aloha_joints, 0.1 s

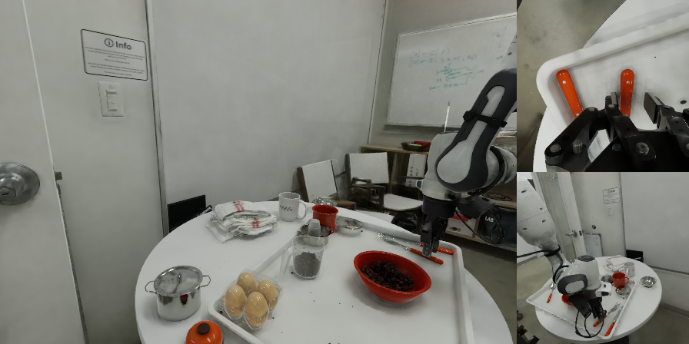R joints -24 39 -1 -129 5 167 -15, 453 -218 36, -2 1 -100, 24 97 1, 36. Camera 422 612 424, 62 -74 -24, -76 -64 3
[-0.416, 0.685, -0.023, -2.254, 0.079, 2.922, -0.260, 0.42]

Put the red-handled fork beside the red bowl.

[-0.420, 0.728, -0.020, -2.227, 0.079, 2.956, -0.264, 0.41]
